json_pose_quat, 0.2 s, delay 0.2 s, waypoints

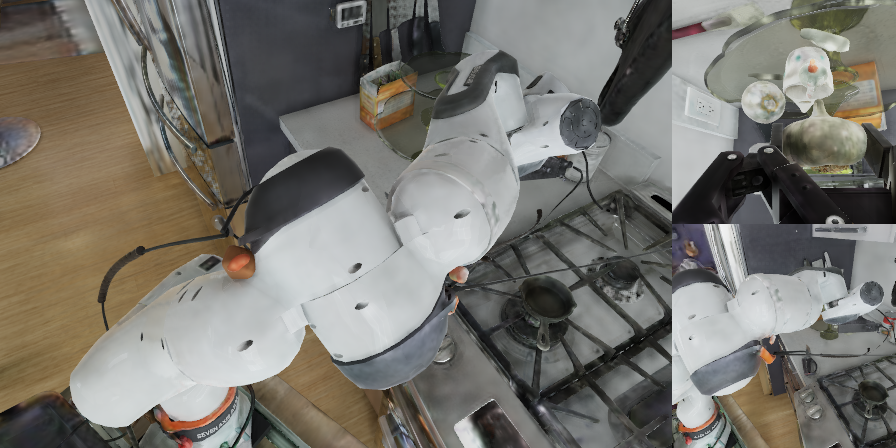R 707 -108 201, 57 57 -59, -70 71 1, 57. Camera -89 -359 779, 52 41 -75, 62 -78 0
{"arm": {"position": [0.707, -0.108, 0.201], "rotation": [0.416, -0.338, 0.826, 0.174], "gripper": 0.057}}

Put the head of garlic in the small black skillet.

{"arm": {"position": [0.707, -0.108, 0.205], "rotation": [0.419, -0.343, 0.822, 0.177], "gripper": 0.017}}
